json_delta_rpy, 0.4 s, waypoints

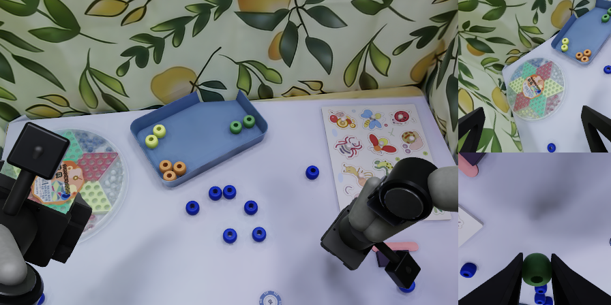R 261 -175 87, 15 9 -98, -68 73 -4, 26. L 282 239 368, 80 -2 -59, -34 -83 -43, 89. Camera 12 48 827, 53 -7 -85, -13 -99 0

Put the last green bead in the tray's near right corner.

{"right": {"position": {"x": 149.8, "y": 59.3, "z": 0.3}, "rotation": {"roll": -2.7, "pitch": -4.2, "yaw": -14.2}, "grip": 0.00}}
